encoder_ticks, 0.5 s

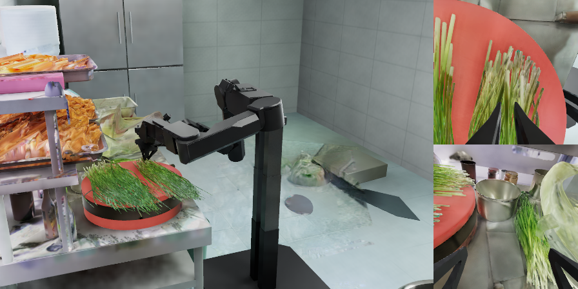R joints 13 17 -13 -133 -13 0 49, 465 -301 183, 95 -6 -30, -2 -99 15, 99. L joints 79 -11 -87 88 80 4 -71, 557 -89 178, 10 -32 -94, -95 -31 1, 16. Torso joints 60. Base. Camera 920 1736 909, -34 -88 -34, -93 36 0
2200,2246,1903,529,1895,2052,2607,99,2948,1917,1056,3048,2955,2093,1244,16,60,0,0,2048

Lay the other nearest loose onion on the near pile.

2200,2246,1903,529,1895,2052,2607,99,2977,1915,1070,3046,2980,2078,1226,17,60,0,0,2048
